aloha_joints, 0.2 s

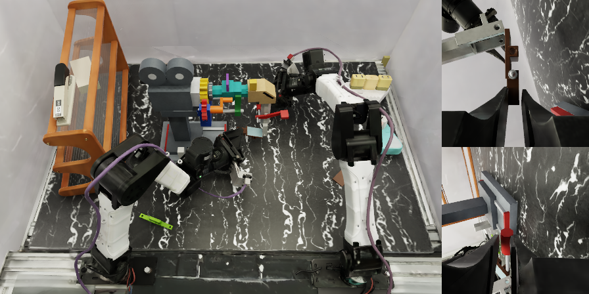R joints 7 143 118 -33 -57 31, 510 -94 78, 19 87 -46, 0 -47 -88, 13. L joints -39 115 42 61 13 101, 382 -22 82, 58 -78 -22, -2 25 -97, 13. Camera -172 -4 921, 52 4 -85, 2 -100 -4
[-0.689, 2.014, 0.728, 1.069, 0.227, 1.755, 0.14, 0.115, 2.502, 2.061, -0.576, -1.001, 0.540, 0.15]

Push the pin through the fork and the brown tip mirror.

[-0.670, 2.021, 0.700, 1.140, 0.227, 1.724, 0.00, 0.115, 2.502, 2.061, -0.576, -1.001, 0.540, 0.00]
